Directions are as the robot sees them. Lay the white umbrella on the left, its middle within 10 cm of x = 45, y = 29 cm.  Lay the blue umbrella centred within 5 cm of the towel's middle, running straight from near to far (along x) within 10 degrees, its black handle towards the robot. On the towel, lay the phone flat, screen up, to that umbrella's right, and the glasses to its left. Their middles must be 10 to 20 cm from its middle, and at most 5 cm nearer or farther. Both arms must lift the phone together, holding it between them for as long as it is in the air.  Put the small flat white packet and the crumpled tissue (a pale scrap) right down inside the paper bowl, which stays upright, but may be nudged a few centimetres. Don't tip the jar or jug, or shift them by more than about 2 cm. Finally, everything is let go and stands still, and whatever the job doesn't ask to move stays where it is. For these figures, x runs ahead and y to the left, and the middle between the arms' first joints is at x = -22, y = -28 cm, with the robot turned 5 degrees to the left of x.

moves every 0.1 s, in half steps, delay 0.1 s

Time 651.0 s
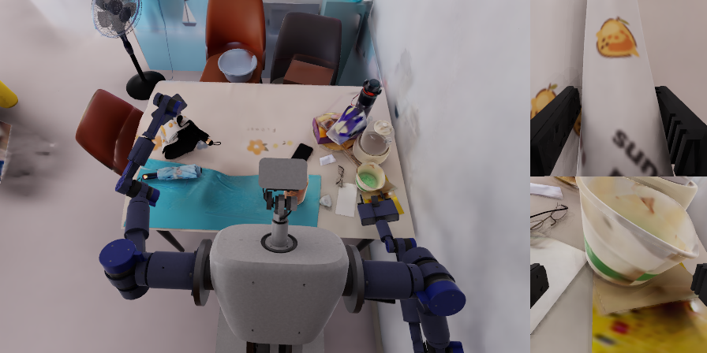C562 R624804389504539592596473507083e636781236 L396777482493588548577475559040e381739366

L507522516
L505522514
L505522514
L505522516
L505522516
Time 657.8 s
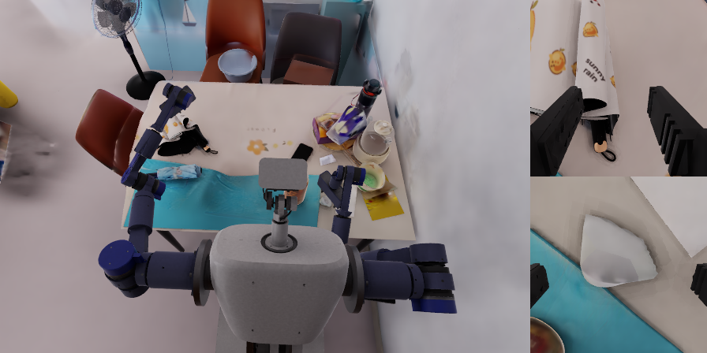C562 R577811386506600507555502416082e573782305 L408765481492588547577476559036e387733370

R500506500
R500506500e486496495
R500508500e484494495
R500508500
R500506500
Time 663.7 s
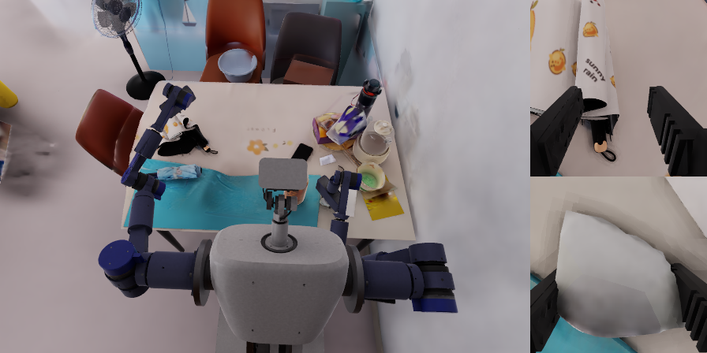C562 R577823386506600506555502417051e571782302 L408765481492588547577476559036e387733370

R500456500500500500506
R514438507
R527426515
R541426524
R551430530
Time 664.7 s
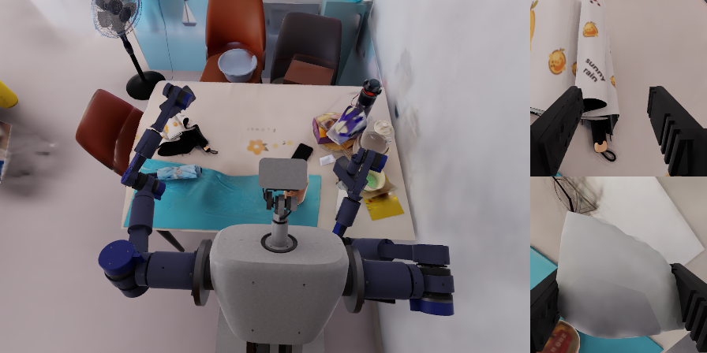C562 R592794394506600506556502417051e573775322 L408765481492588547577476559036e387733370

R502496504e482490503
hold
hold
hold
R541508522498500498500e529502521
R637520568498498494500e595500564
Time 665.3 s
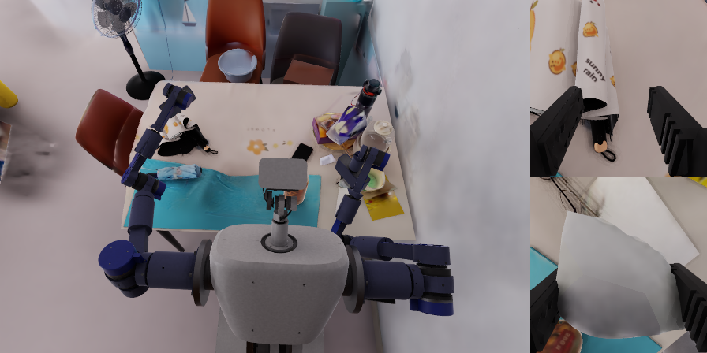C562 R595793396506600506556501417051e574773326 L408765481492588547577476559036e387733370

R708514595e640488592
R679496572502504498500e619480575
R579490530e553488532
R516494505
hold
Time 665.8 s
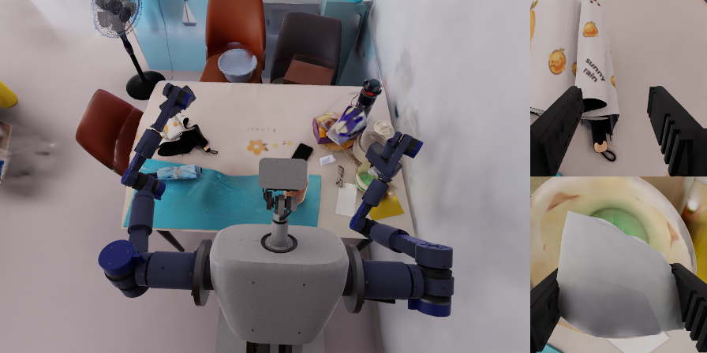C562 R630794411509599506555500416051e596770340 L408765481492588547577476559036e387733370

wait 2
R498512502
R496524504
R496528504
R496526504
R496520504e480498497
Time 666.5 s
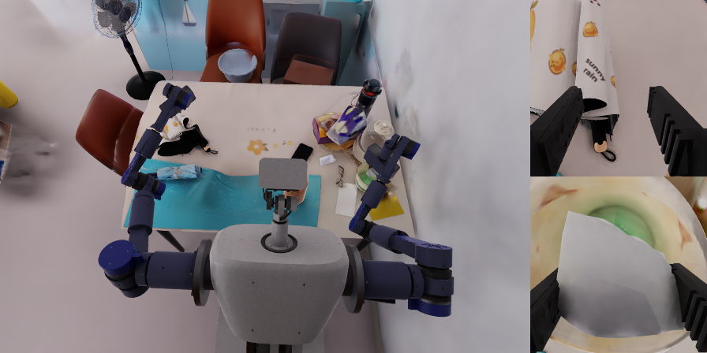C562 R629798412509599506555500416051e595771339 L408765481492588547577476559036e387733370

R496522502e480500495
R498526500
R500528500
R500528500
R498528500
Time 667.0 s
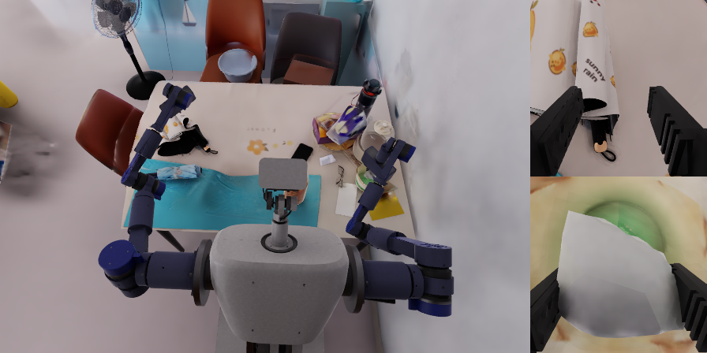C562 R629805412509599506555500417051e593772337 L408765481492588547577476559036e387733370

R498528500
R500522500
R500522500
R500528500
R500528500
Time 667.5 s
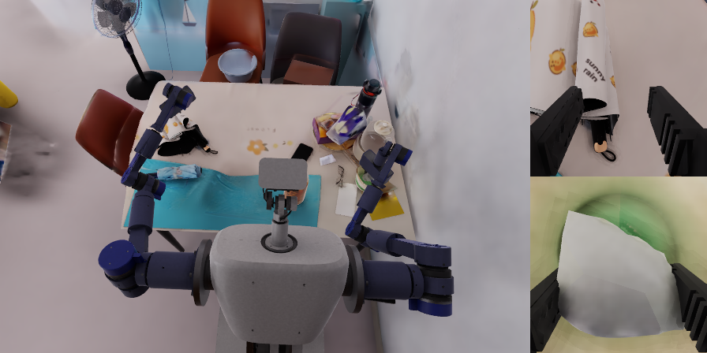C562 R628812412509599506555500417051e592774334 L408765481492588547577476559036e387733370

R500520500
R500510500500500500517
R500502500500500500517
R500500500500500500508
hold
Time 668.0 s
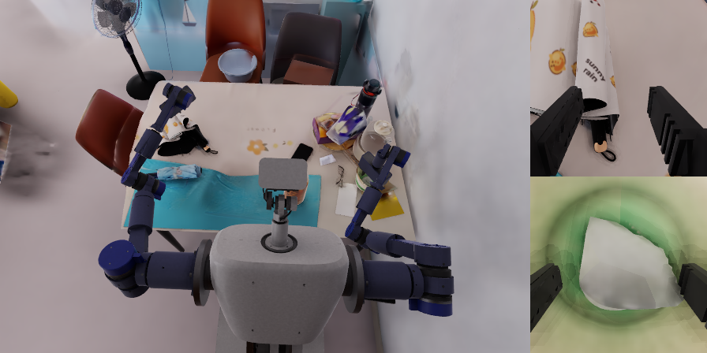C562 R629815412509599506555500417067e592775333 L408765481492588547577476559036e387733370

hold
hold
R500480500
R500458500
R498438502
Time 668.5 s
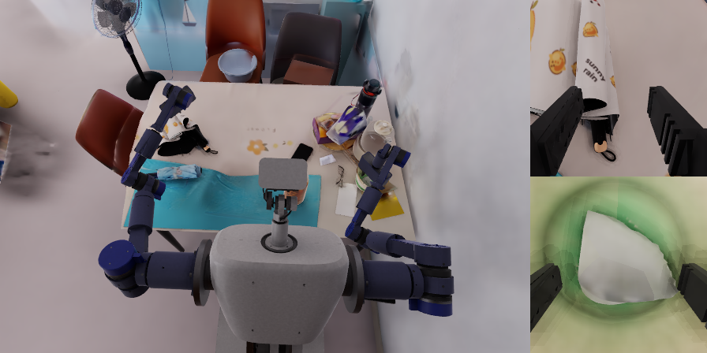C562 R628814412509600505555500417067e592774334 L408765481492588547577476559036e387733370

R498424502
R485420515
R471422525
R463432530
R461444532e468454535
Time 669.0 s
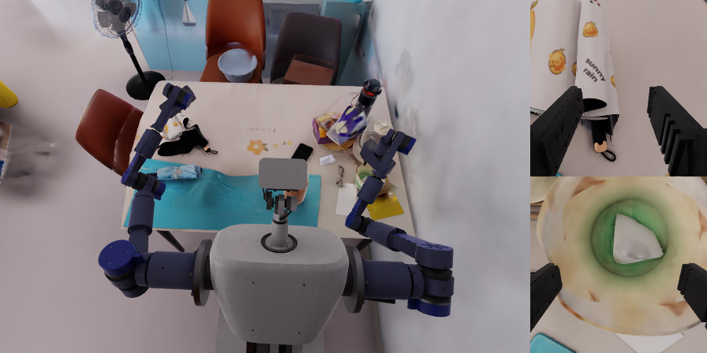C562 R624794415509599506555500417067e591767342 L408765481492588547577476559036e387733370

R471458525500500500505e467460528
R477468519500500500505
R488484509
R498496502
hold
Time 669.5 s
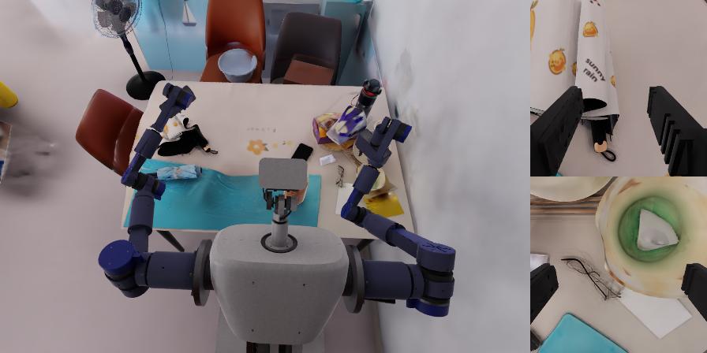C562 R618785421509599506555500417071e586759348 L408765481492588547577476559036e387733370

hold
R494502506e500500500
R481512525502502496500e498498500
R462524546504504490500e494494502
R445534561503504486500e492492502
R429542567505502482500e492488504
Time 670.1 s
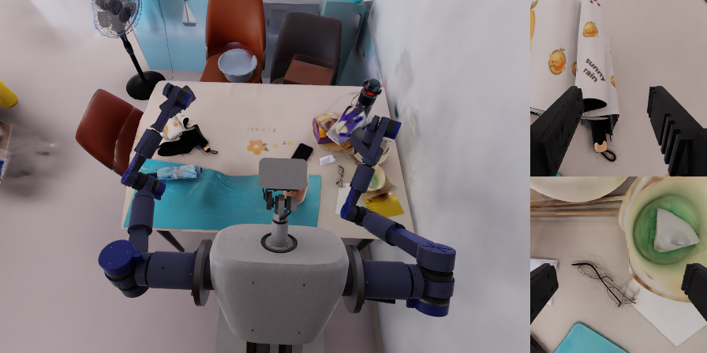C562 R612789427514599506552498415071e586759348 L408765481492588547577476559036e387733370

R421552566509502482500e492490504
R419560560511504481500e494490504
R422564550511504481500e494488506
R432560539511502483500e494488504
R445554526511502487500e496490504
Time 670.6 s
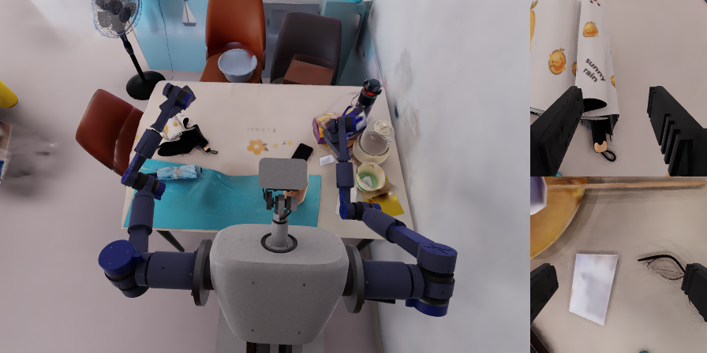C562 R589807444532593515547498412071e584756349 L408765481492588547577476559036e387733370

R463544518510502490500e498494502
R478526509506500494500e498496502
R492508502e500500500
hold
hold
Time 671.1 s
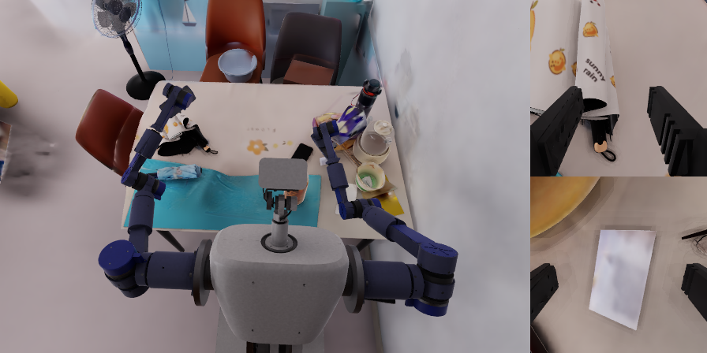C562 R584813446537591519547500411071e583754350 L408765481492588547577476559036e387733370

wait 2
R500502500
R500506500
R500508500
R500508500
R500506500
R500506500
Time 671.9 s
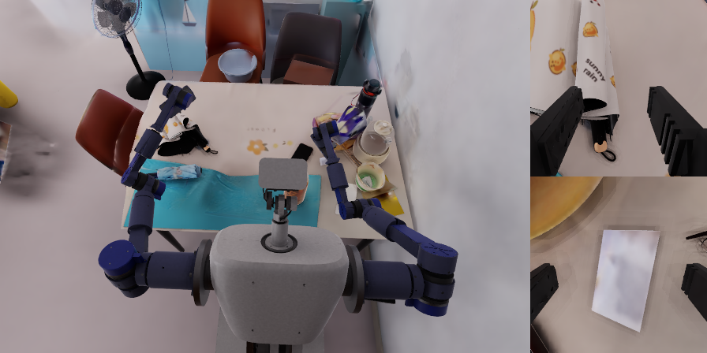C562 R584813447537591520547501411071e583754350 L408765481492588547577476559036e387733370

R500508498
R500508498
R500506500500502500500
R500506500
R500508500
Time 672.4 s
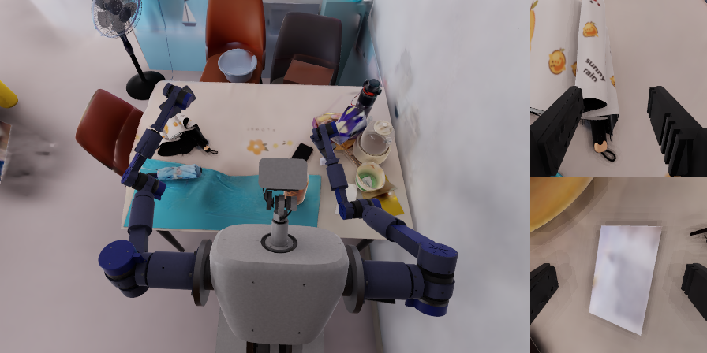C562 R583815447537591520546501411071e583755349 L408765481492588547577476559036e387733370

R500508500
R500506500
R500506500
R500508498
R500508498498502500500
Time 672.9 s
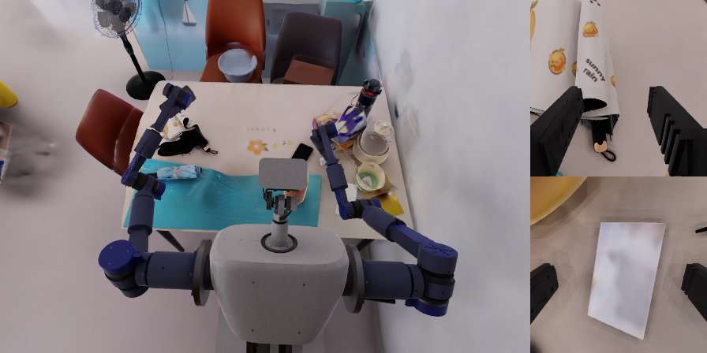C562 R583817447537591520546501411071e583755350 L408765481492588547577476559036e387733370

R500506500
R502508500
R500504500
R500504500
R500506500
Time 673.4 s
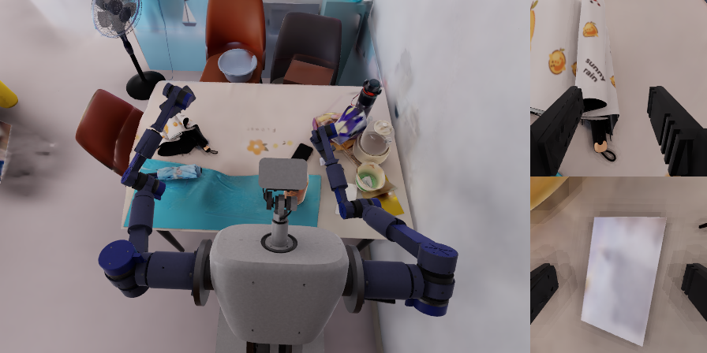C562 R583819446537591518545500411071e583754350 L408765481492588547577476559036e387733370

R500508500
R500508500
R500506500
R500506500
R500508500
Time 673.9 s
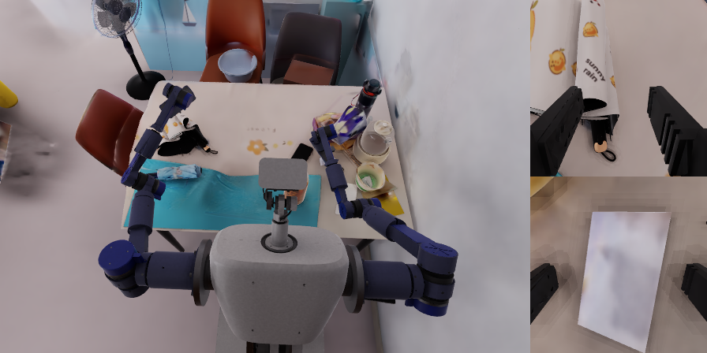C562 R583821446537591518545500411071e583754350 L408765481492588547577476559036e387733370

R500508500
R500500500
R500500500
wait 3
R500498500
R500498500500500500495
R500500500500500500495
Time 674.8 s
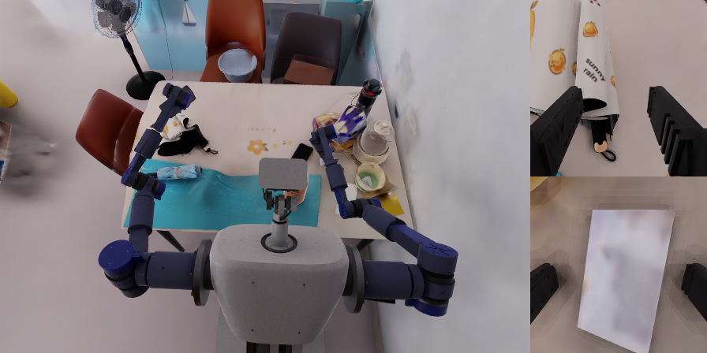C562 R583822446537591519545500411071e583754350 L408765481492588547577476559036e387733370

R500500500500500500491
R500500500500500500491
R500500500500500500491
R500500500500500500491
R500500500500500500491
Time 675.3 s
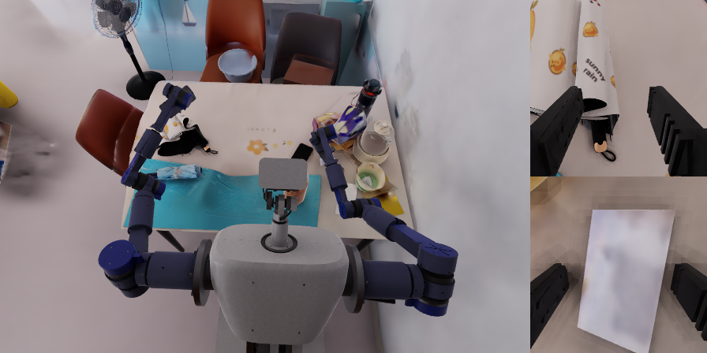C562 R583822446537591519545500411057e583754350 L408765481492588547577476559036e387733370

R500500500500500500491
R500500500500500500491
R500500500500500500491
R500500500500500500491
R500500500500500500491
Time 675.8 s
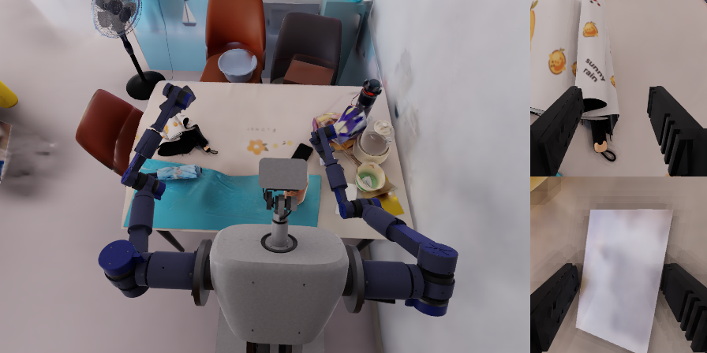C562 R583822446537591519545500411047e583754350 L408765481492588547577476559036e387733370

R500500500500500500495
R500500500500500500495
R500478500500500500495
R500456500500500500506
R512440491
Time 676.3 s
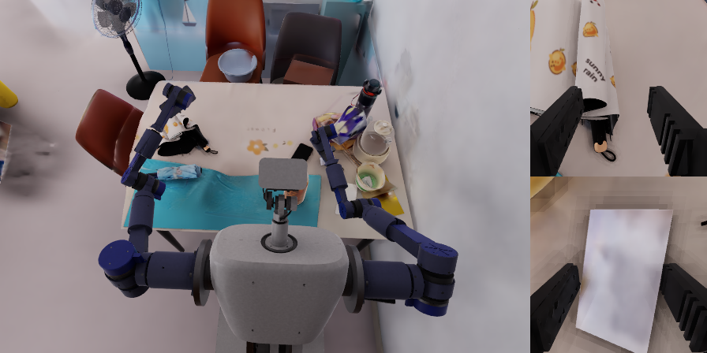C562 R584819446537591518545499411046e584755350 L408765481492588547577476559036e387733370

R523428483
R537426476
R547434468
R547442468
R543446468
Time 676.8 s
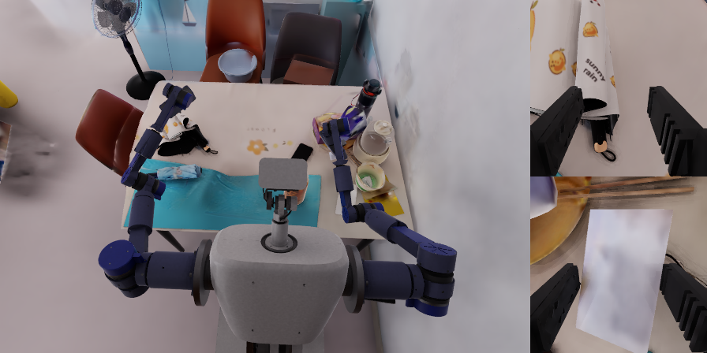C562 R592799441538591519545500411046e587759347 L408765481492588547577476559036e387733370

R533458476
R525470483
R512484491
R502496498
hold
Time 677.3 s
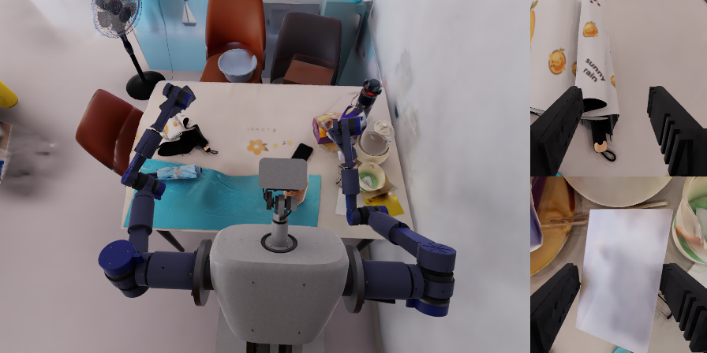C562 R599791436538591519545500411046e592762346 L408765481492588547577476559036e387733370

hold
R520504489498504504500e512506497
R566512455493512514500e542524490
R611510421489520525500e573538479
R626502404489524527500e587542472
R612492409493518520500e581536470
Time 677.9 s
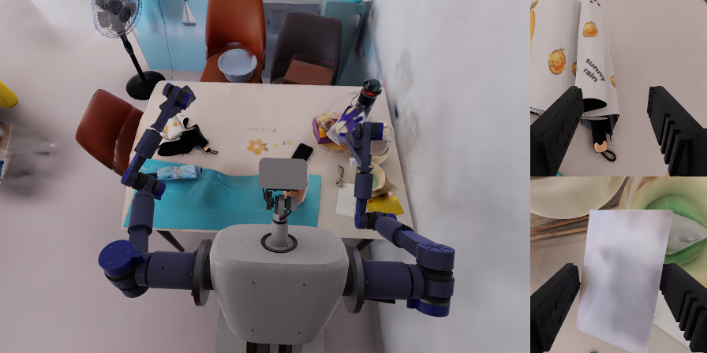C562 R615792423527596510535500406046e601767343 L408765481492588547577476559036e387733370

R573490439497510512500e555524478
R529496477500504504500e522508491
R506498498
hold
hold
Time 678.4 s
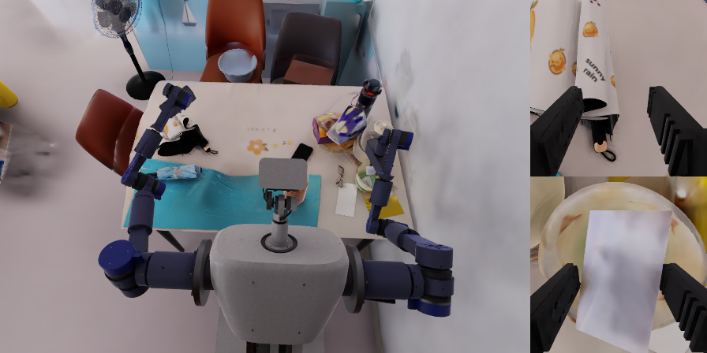C562 R628791413520598506529500404046e612772339 L408765481492588547577476559036e387733370

hold
R500512500
R500524500
R500528498
R500528498
R500518500e482504495
R500518500e478504495
